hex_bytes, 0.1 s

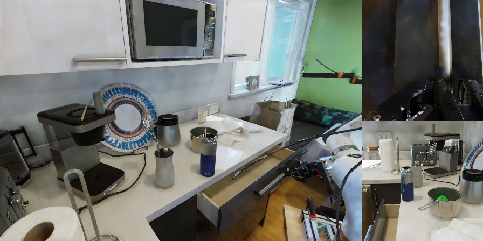R 573 626 799, -83 46 30, -32 -85 42, 17. Camera 550, 0 36 93, 100 1 0

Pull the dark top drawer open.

8117EE7E3800800800FFA
